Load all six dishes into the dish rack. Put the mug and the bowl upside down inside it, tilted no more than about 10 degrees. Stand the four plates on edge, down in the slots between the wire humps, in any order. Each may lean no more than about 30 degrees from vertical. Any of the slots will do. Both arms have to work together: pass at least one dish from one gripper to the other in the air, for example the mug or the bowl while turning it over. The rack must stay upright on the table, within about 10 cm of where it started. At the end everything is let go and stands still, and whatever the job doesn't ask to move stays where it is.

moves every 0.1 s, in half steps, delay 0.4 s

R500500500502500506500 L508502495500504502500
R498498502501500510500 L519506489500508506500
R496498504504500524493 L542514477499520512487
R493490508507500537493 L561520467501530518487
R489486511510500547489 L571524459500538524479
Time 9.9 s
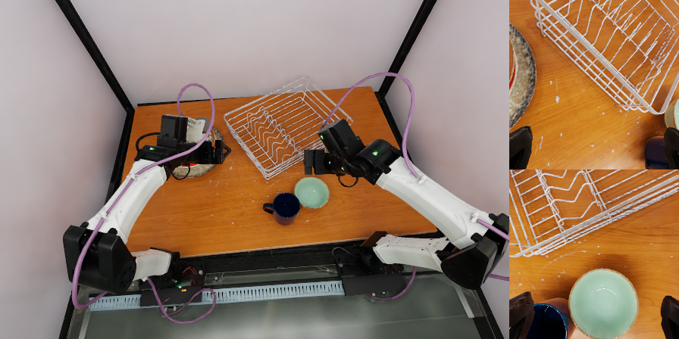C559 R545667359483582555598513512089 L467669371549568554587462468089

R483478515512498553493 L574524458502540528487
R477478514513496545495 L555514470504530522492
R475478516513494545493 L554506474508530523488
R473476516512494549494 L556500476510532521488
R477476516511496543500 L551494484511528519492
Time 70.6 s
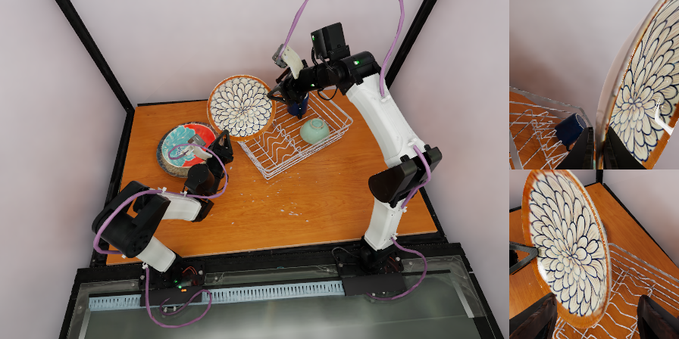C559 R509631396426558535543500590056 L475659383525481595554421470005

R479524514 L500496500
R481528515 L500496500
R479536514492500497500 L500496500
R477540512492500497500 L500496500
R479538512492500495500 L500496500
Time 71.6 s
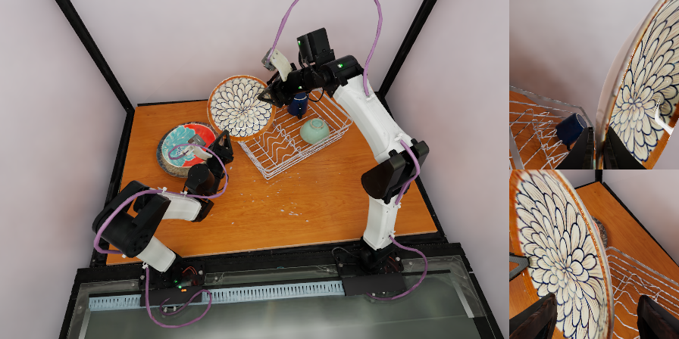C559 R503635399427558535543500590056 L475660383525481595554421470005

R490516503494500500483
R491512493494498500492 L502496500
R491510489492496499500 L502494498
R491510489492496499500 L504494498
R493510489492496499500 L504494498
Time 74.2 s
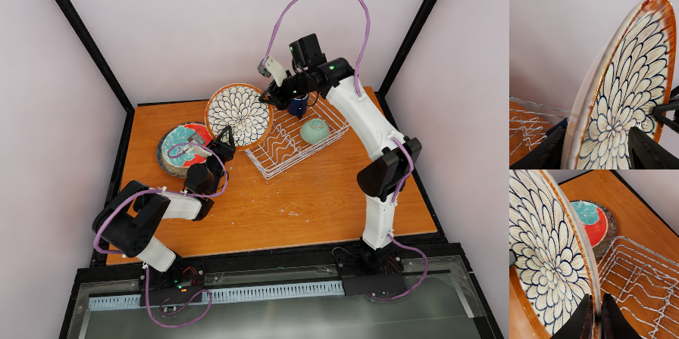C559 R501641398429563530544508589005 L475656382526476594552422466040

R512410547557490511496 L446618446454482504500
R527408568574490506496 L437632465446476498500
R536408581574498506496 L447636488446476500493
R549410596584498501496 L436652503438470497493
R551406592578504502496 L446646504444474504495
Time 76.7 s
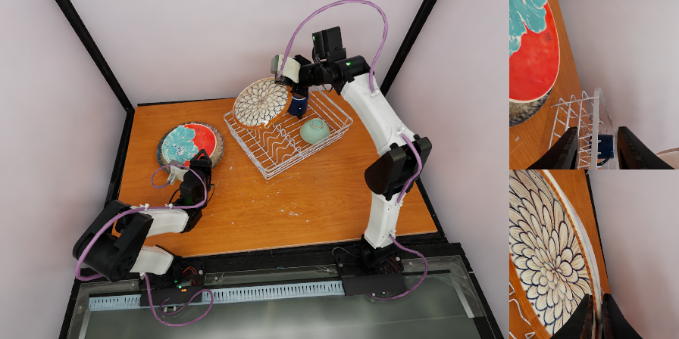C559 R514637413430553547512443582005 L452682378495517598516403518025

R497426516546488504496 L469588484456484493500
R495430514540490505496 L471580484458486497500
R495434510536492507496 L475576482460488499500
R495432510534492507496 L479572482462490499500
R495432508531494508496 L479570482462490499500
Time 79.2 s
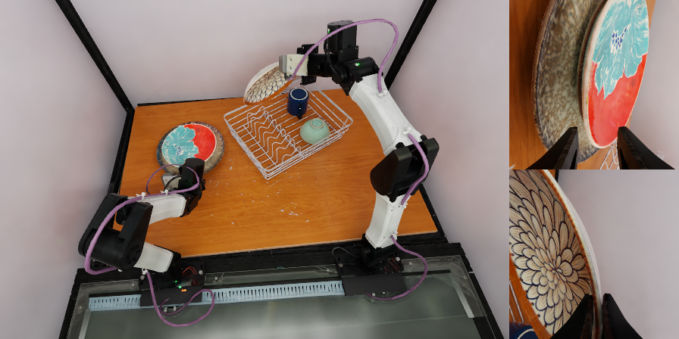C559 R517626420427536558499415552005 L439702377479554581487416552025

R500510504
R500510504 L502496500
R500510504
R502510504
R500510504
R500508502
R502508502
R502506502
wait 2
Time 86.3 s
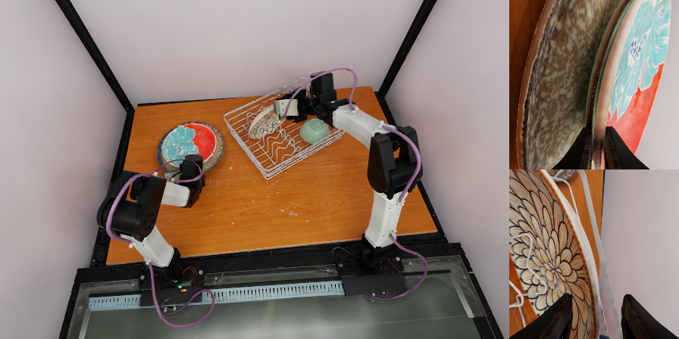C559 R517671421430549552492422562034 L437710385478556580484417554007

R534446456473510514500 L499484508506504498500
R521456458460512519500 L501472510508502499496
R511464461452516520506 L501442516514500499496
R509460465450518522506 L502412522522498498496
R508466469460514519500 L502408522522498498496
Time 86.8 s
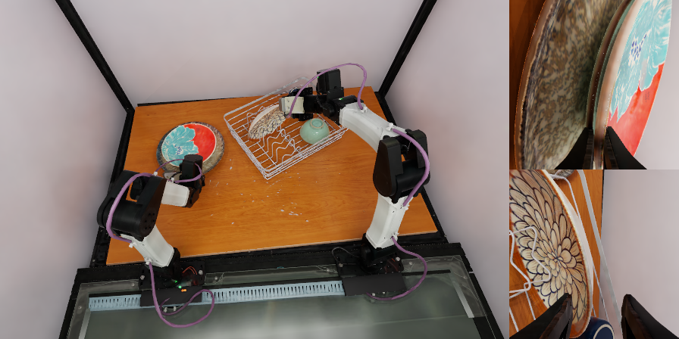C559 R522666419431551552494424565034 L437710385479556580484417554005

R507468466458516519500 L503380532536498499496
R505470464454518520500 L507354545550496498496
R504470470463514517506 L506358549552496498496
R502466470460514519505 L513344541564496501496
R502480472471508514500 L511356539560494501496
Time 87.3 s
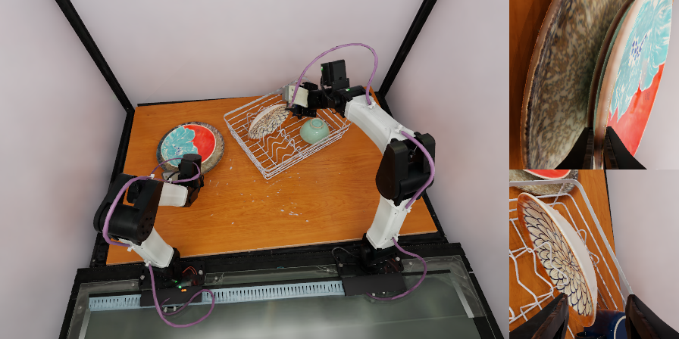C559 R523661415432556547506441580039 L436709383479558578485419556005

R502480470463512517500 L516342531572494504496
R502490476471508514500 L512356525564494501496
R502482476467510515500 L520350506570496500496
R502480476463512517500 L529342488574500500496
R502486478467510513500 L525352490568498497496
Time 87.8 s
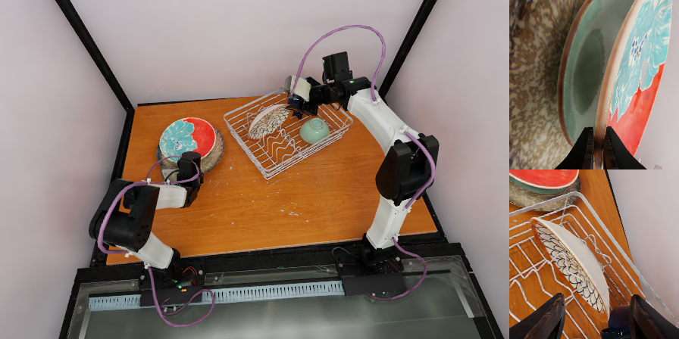C559 R524657411432560542518458589045 L437702385479551583487414550005

R501496482469508512500 L523354494565498495496
R504504480467508511505 L531352490567500493496
R506502480461510513505 L542352473569504491496
R506494478461512517500 L555354460569508491496
R505494482469510514500 L546364472561506489496
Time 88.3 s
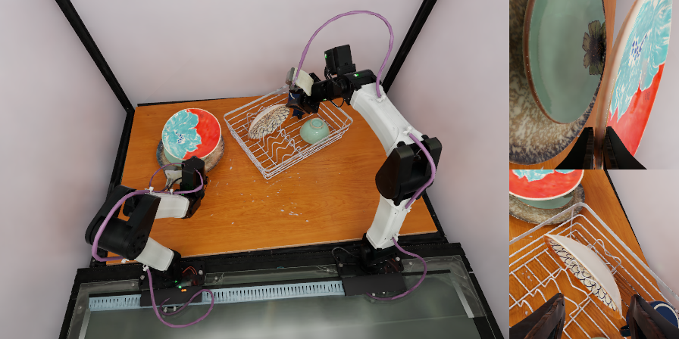C559 R524651409431561539526471592045 L443695383482536592494407536005

R506494478467510513500 L548366476559506487496
R506492476465510513500 L550370472557506484496
R506486476461512517500 L561376461555510484496
R506492480467510513500 L549390466550508482496
R506496478465510513500 L556402472543510483496
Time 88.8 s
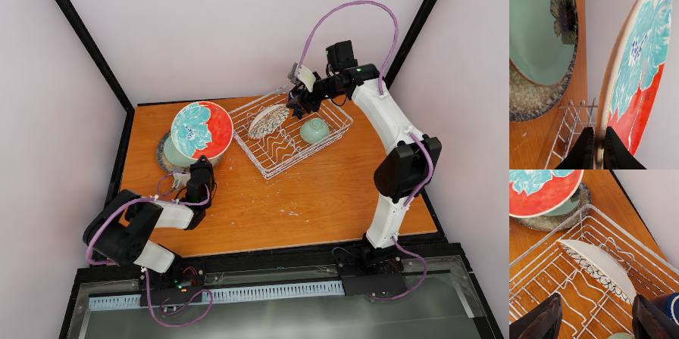C559 R524650406430563534533487593049 L453687378490521597500402521005

R504498478463510515500 L558412478539510483496
R504494476461512517500 L572420476535512485496
R504496480467510513500 L560420481531510484496
R502494480467510513500 L565412489531512482496
R498494480465508513500 L560404501532508478496
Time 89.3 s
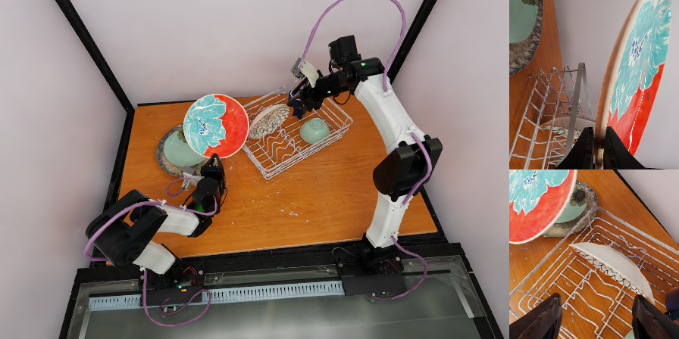C559 R525647404429564529540503592049 L465679374500507600502400507005

R497496482465508513500 L560406505530508476496
R497498482467508513500 L560412501528508476496
R499504482473506512500 L544416497526508478496
R497500482469508514500 L538418499526506478496
R495496482467510513500 L532420501524504476496
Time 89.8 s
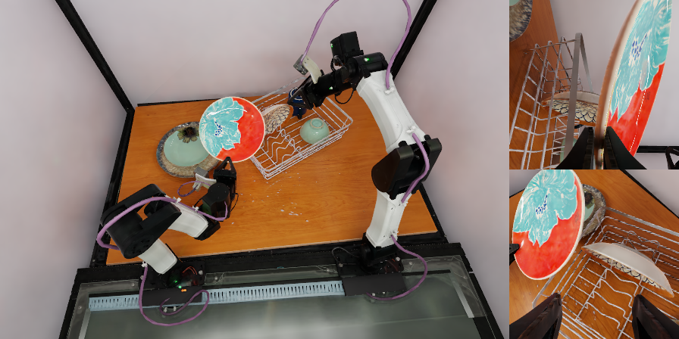C559 R525644402427564525546518587049 L476680371508505600508400504005

R495494482465510513500 L534420503524504476496
R495496484469508514500 L532420501524504476496
R491498481465510513500 L524420500524504476496
R487500481461510515500 L516422497522502476496
R487498483463510515500 L512422497522502474496
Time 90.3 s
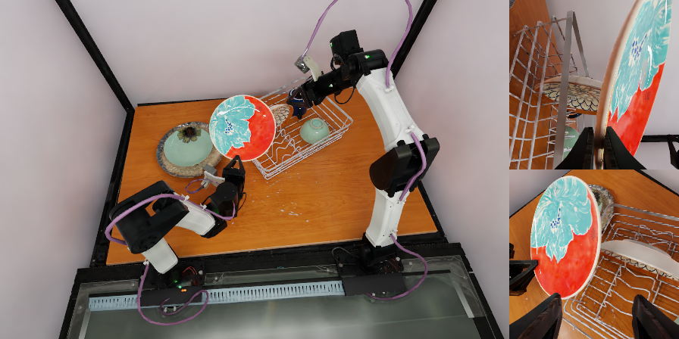C559 R524643400426563521549531581049 L483679372512504599510401503005

R487498483467508513500 L512422497522502474496
R489500483469506512500 L512422497522502474496
R491500485477504510500 L512422497522502474496
R491502487481500509500 L510426497522502476496
R493504487485498507500 L504432496520502477496
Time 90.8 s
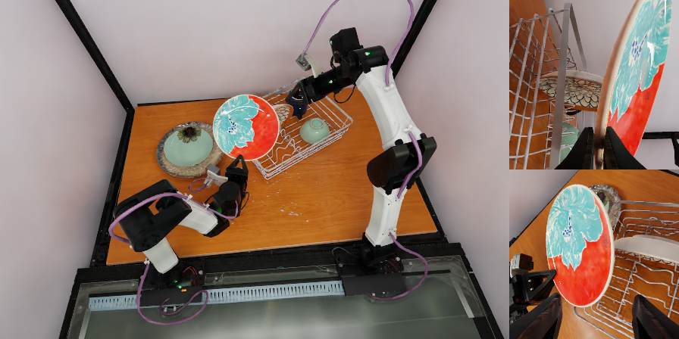C559 R523642398424562517553545572049 L485679372513503599511401502005

R493504489488498505500 L498446498516500481496
R493504491490498505500 L494460498511500485496
R493502491492498505500 L496470498509500489496
R495502492494498506500 L498484498504500494496
R496502494496498504500 L500496500
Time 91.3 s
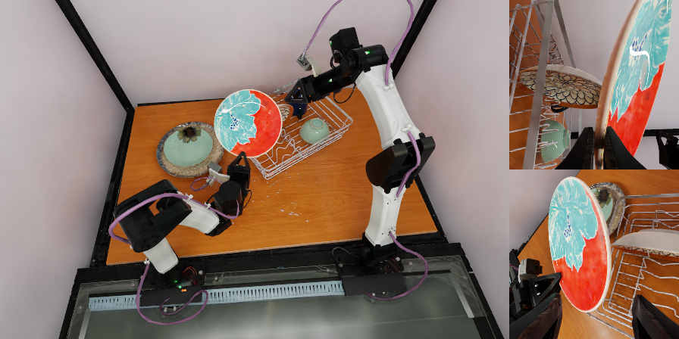C559 R523641398423562515555552566049 L487674372514498599505400497005

R498504496 L502504500
R498506498 L504508500
R500508498 L504508500
R500506498 L504508500
R500504500 L504508500
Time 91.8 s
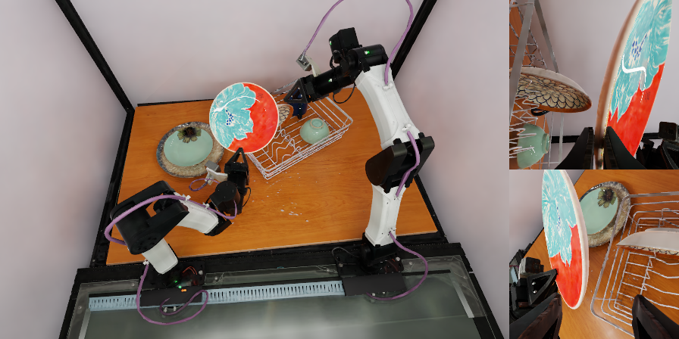C559 R522641397421560513553555565049 L486668372512491599498400491005

L504508500
R500496502 L504508500
R500496502 L504506500
R500496500 L504506500
R500496500 L502504500
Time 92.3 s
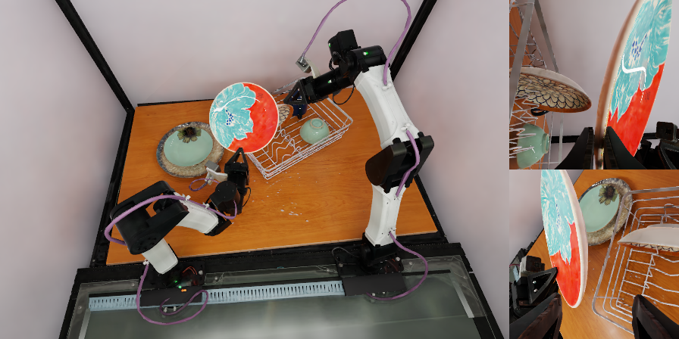C559 R522642396421561511553556564049 L486668372512491599498400491005

R500496502
R500496502
R500496502
R500496500
R500496500
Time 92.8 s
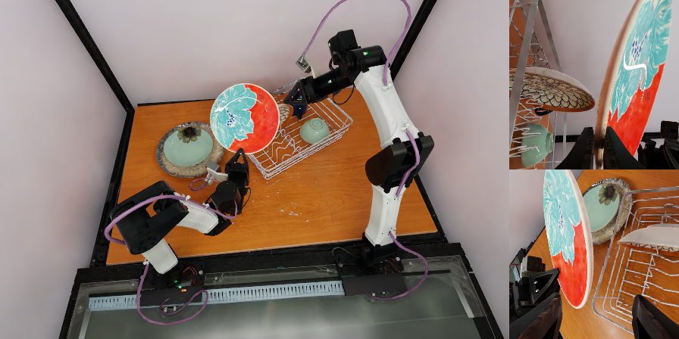C559 R522642396421561511553556564049 L486669372512493599500400493005

R490502503
R478506502502502502500
R460520501
R450530496498502502500
R456518497
R466506501506504502500
R477498506508504503500
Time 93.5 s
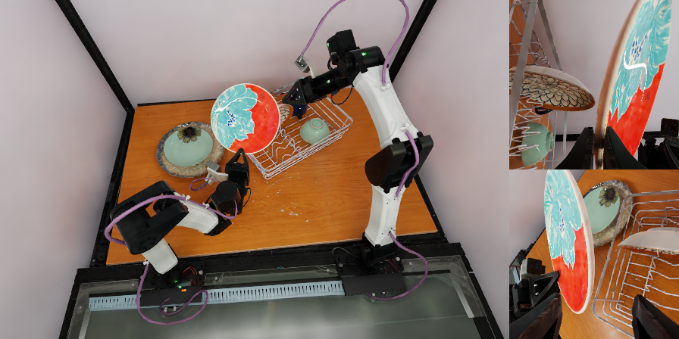C559 R520643397421560511552557564049 L487669372513493599500400493005

R481498507508504501500
R484498505508504499500
R486502503506504498500
R492500501504504498500
R496500502
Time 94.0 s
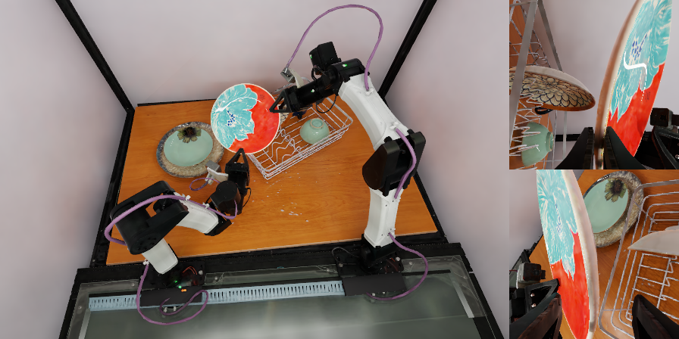C559 R512650396420559508551560562049 L487669372513493599500400493005

R496498500
R494502498504502496500
R492500495
R496492498
R502492500
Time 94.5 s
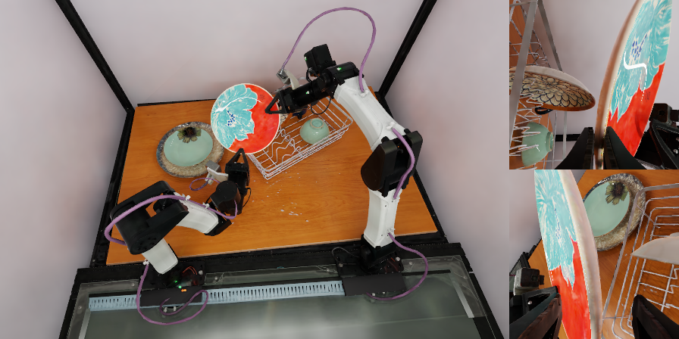C559 R509652396420559508550560562049 L487669372513493599500400493005

R506492500504502498460
R506492500504502498460
R506492500504502498465
R506494500504502498492
R506494500504502498493
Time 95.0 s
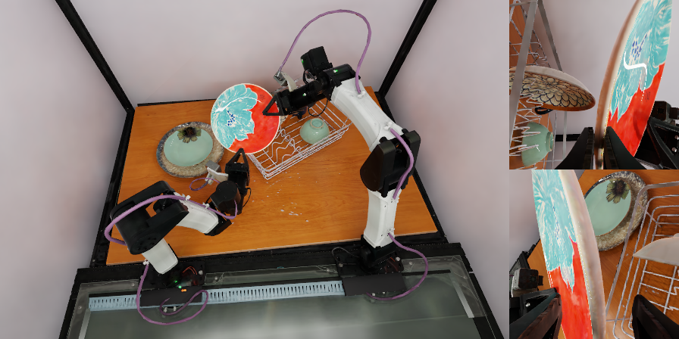C559 R507653396420559508550560562042 L487669372513493599500400493005

R506498502502504496494
R506500502502502496494
R506502502
R504502502
R504502502 L498504500
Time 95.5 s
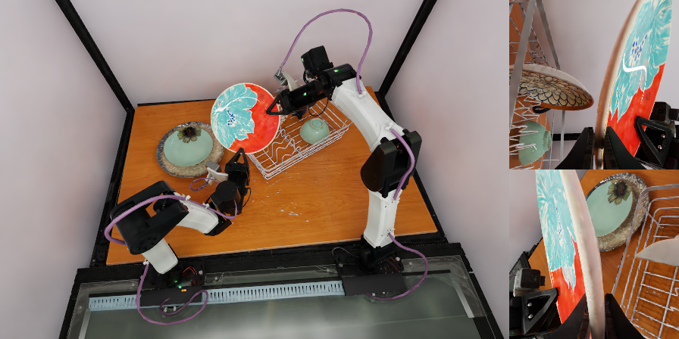C559 R507652395419559508550560563007 L487669372513492599498400492005

R504502502 L500504500
R504502502
R504502502
R504502502
R504502502
R504502502
R504502502
R504502502
R504502502
R502502502
R500490502502500502494 L500516502495500508536
R496478500506498506494 L498526502493500511536
R492466499509496511494 L498538502489500513529
R478440496514490523494 L494554502483498513500
R478440498514488525494 L493554489483498511500
R478440498514488525494 L492552477483498509500
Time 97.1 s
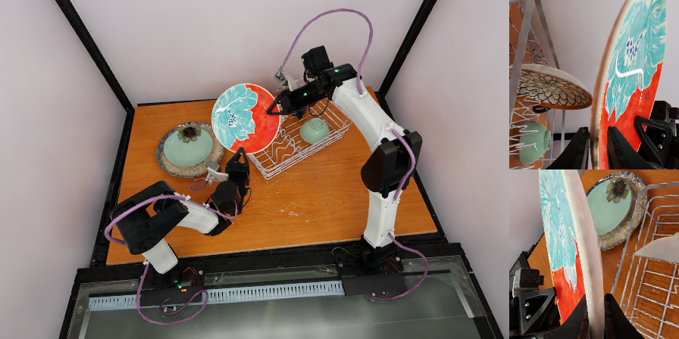C559 R508653395422561509553559561007 L487669372514492599500400492025

R480436498518486523494 L479556460483498509500
R482432501524484522494 L466560443481498509500
R489422509536478521494 L439572457475498508500
R493412513549474518494 L421584482471496506500
R486406505542472525494 L434592499469496510500
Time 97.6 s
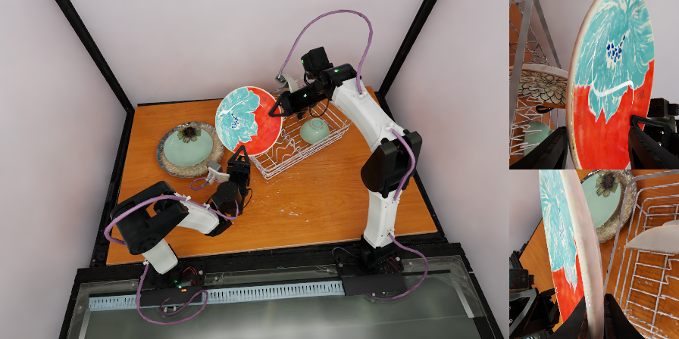C559 R509655395424564509556557560007 L488669371514493599503400492040

R484408505542470525494 L434616517461498513492
R486412501540468525494 L440624521457504515492
R488406501542466523494 L430628527453504512495
R486402501546464524494 L424632524451504510495
R484404499546464522494 L430634519447508508500
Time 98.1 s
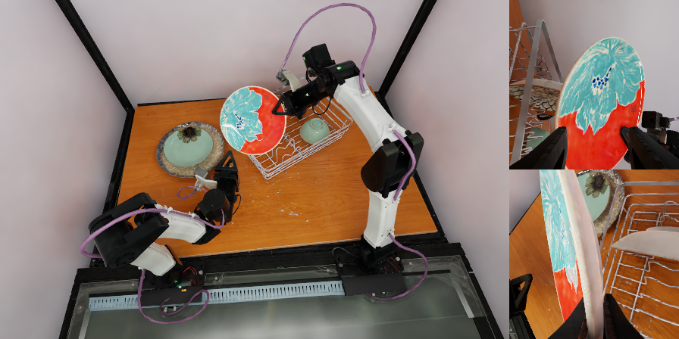C559 R512654397429569515557545569007 L478668366510493599501400493039

R482414499544464522494 L431638513445510508500
R482416495543462519494 L427640506443510506500
R482414495544462522494 L428640498442510501500
R482412495544462522494 L430642493440508499500
R482418495544462522494 L429642486440508497495
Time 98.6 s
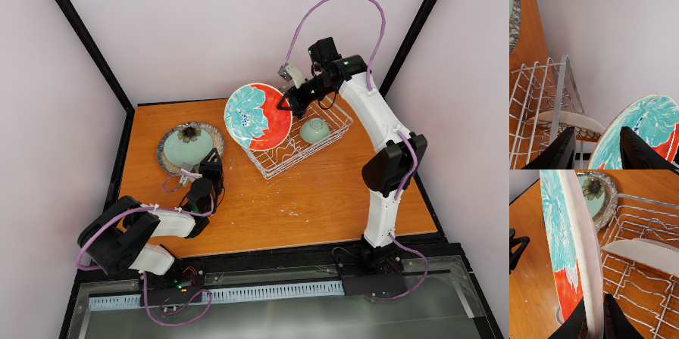C559 R515650398431570519551528581007 L463675374506503600504400503029

R485416493545462520494 L429642482438508495495
R485410491545462520494 L427638478440506493500
R489406489549462518494 L430634476440506493500
R491404487551460518494 L434628477440506491500
R489412487545464520494 L450618478445506490500
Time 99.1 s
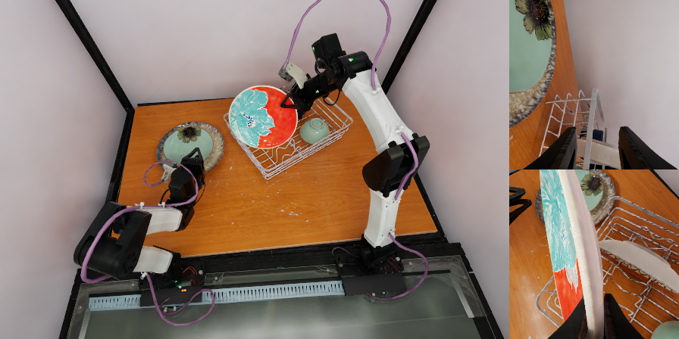C559 R518648398433571521540510591007 L447683380504517598507402517026

R495408484549462516494 L466610479451506488500
R499402482553458514494 L478606474453508486500
R505400482557456511494 L490598471457506487500
R509402485560454509494 L496588470463502485500
R509402491562454507494 L506580470467502485500
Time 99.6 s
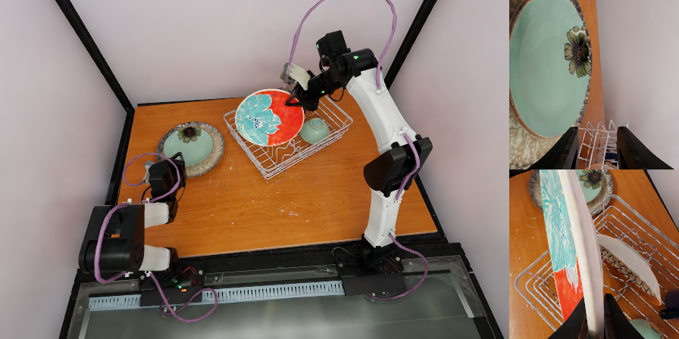C559 R522646399436573524527492596007 L430691381502532595508406532025

R506404494564452507494 L508578469467500483500
R500406498562454507494 L506578470467498485500
R496408500559456511494 L504576470469498486500
R488410499553460514494 L502570472471498486500
R484412501549462516494 L502554474477496486500
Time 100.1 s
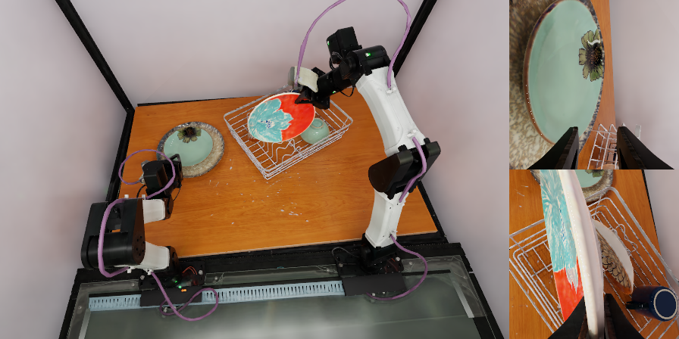C559 R529643398441575529507469595007 L428695382505538593510408537025

R482412503547464518494 L500536478483496491500
R481414507547466518494 L499524484489498493500
R478416504540470521494 L499516488494498498500
R476414504538472523494 L499508492
R472414504536474523494 L500504496
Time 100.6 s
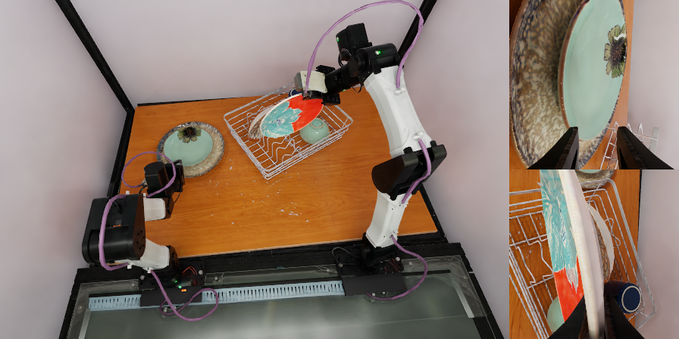C559 R533641399443575533486451586007 L428702380507546588506411546025

R470414504534476527494
R468414501530480528494 L500494504
R468418501526482530494 L500494504
R468418499524484530494 L502494504
R466418499524484530494 L502494504
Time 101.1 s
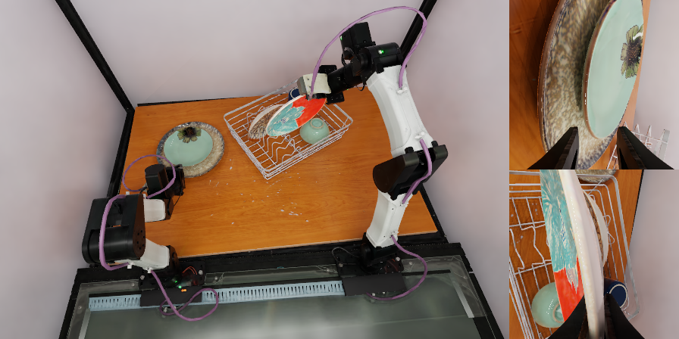C559 R535640400444575535476445580007 L428705377507551586503414550025

R466422499524484530494 L502494504
R464430497520484530494 L500494502
R464446495514484527494 L500496502
R464466495506484523494
R470484496501486518494
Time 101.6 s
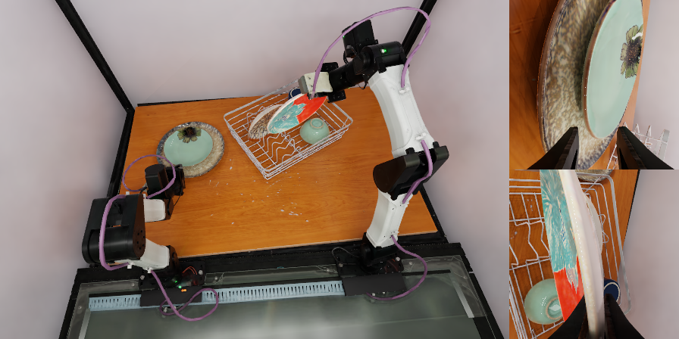C559 R536637401444573538475441577007 L428705377507550586503414550025

R476496496497488514494
R480502496495490510494
R486508497494494506494
R492510499494496504494
R496514502
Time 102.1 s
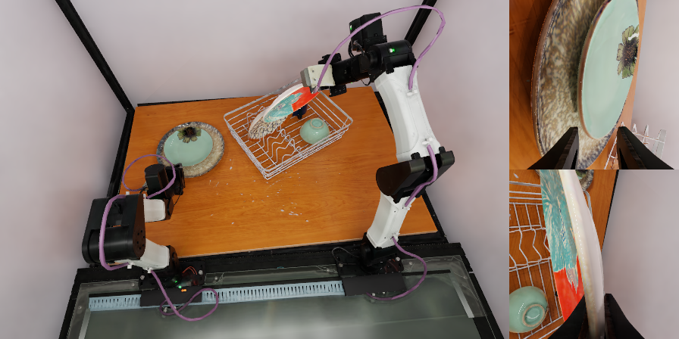C559 R533629401436564542477432569007 L428704378507549587503413549025

R498516504
R500516504
R502514506
R502512504
R502506500
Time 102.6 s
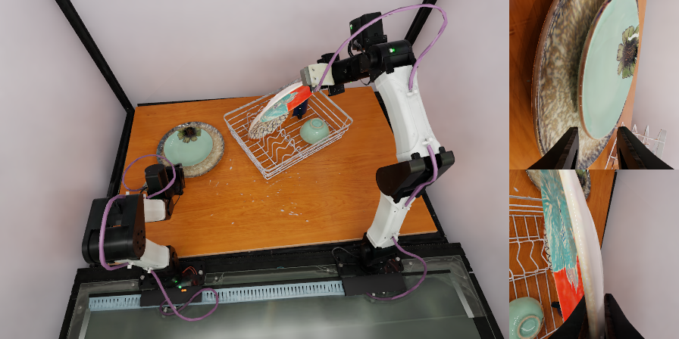C559 R531628400432561540478431569007 L428704378507549587504413549025

R504500498
R504498496
R504498496
R502498496
R502498496
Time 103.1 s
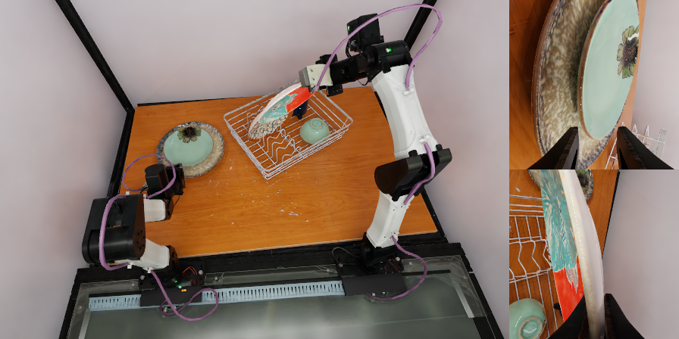C559 R531630401432562538477432570007 L428704378507549587504413549025

R502498496
hold
hold
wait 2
R500506502 L498504504
R500514506502502498494 L497506510502500500500
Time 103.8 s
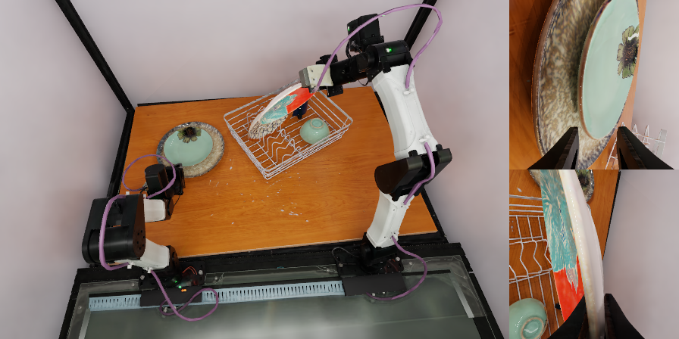C559 R531630401432563538477433571007 L428704378507549587504413549025

R497538510500500496494 L497520516
R497560514 L496528522
R495570512500500496494 L496526528
R495566512502500494494 L495518534508500503500
R495552512508500497494 L497504540508500501500
R497540510512500497494 L499508542
R500538504514500499494 L501510542
R502534498514500499494 L503510542
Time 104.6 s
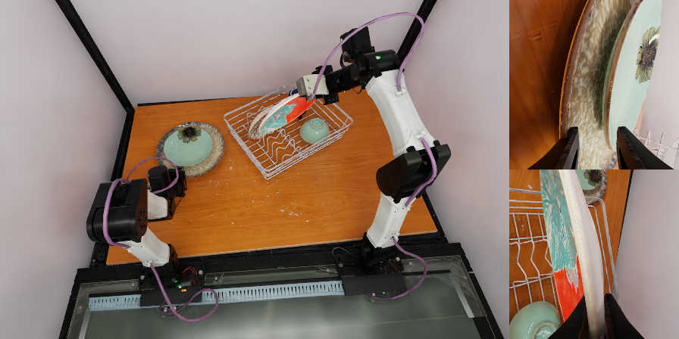C559 R531642402433567533476439575007 L428711379507551586504414551024

R505536492512500499494 L501510536
R505538490510500497494 L500510530
R503544492502500494494 L496508520
R500552494493500489494 L497506514
R494556504479500482494 L497506508
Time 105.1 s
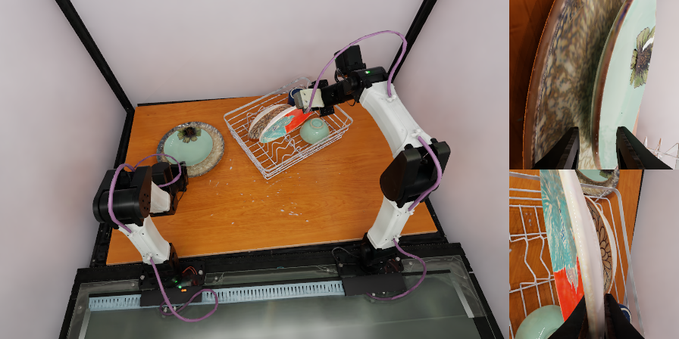C559 R531654402434568532476440576007 L429712386507548587505412548024

R487564511470500476494 L497506508
R485564511468500475494 L497506508
R485566507470498478494 L497506508
R488560495472498480494 L498506506
R488546495475498484494 L498504504
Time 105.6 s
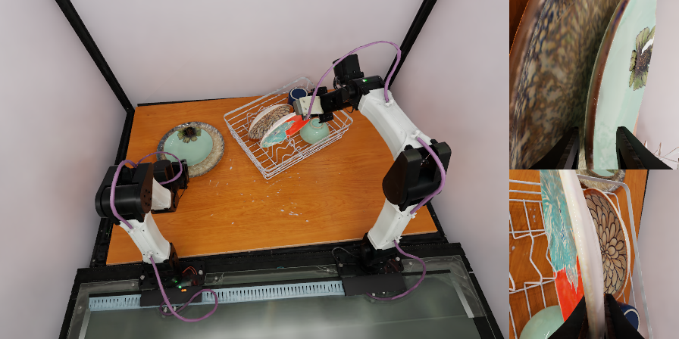C559 R531659402435569532475441577007 L429713388507548587505412548024

R486540497481498486494 L498504500
R489540491481498486494
R489540489483498487494
R489540491485498489494
R486540495485498489494
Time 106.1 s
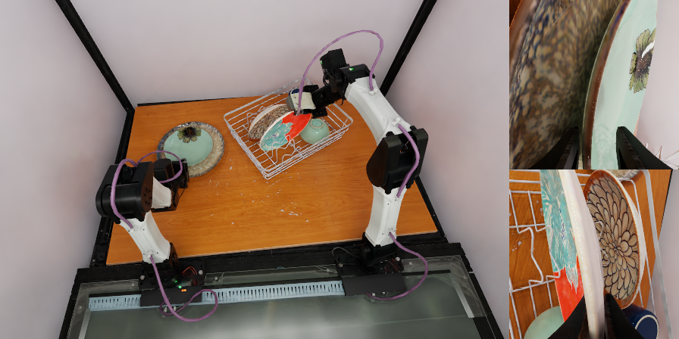C559 R529665407441577524471452583007 L428713389507548587505413548024

R489538493487498491494
R491534491487498491494
R493532485489498491494
R493528485489498493494
R493528483491498493494
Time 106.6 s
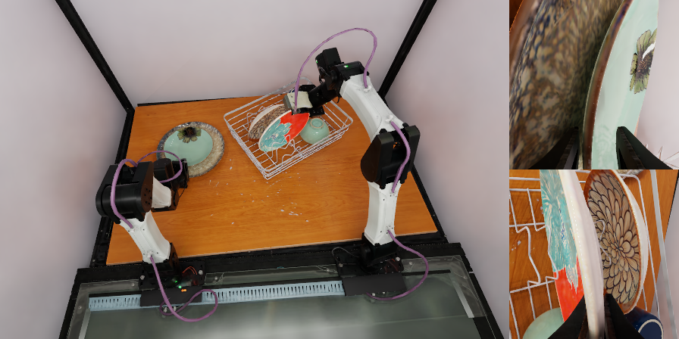C559 R528668409443579521469456584007 L428713389507549587504413549024

R493526483491498493494
R493526485491498493494
R497524488491500493494
R501518492492500495494
R504508496
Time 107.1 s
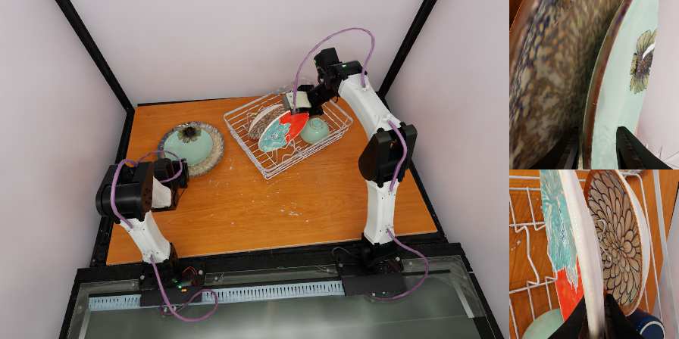C559 R527668410444580520469457585007 L428713389507549587504413549024

R506498498
R504496498
R504496498
R504496498
R504496498
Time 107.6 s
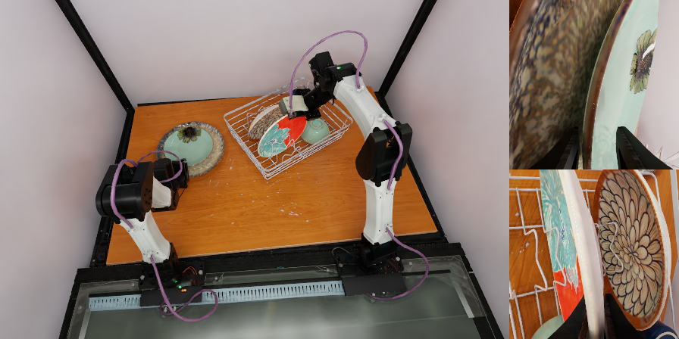C559 R526672408446582516466461586007 L428713389507549587504413549024

R504496498
R504496498
R504496498
R504496498
R502496498
R502496496
R500496496500500500528 L500508498498500500488
R500496496500500500528 L500514496498500500488
R500498500500500500524 L500512496500500500480
R500504504 L500502502504500500488
R504504504 L500500500504500502495
R508502501
R518492495492500497500 L500490502506502504500
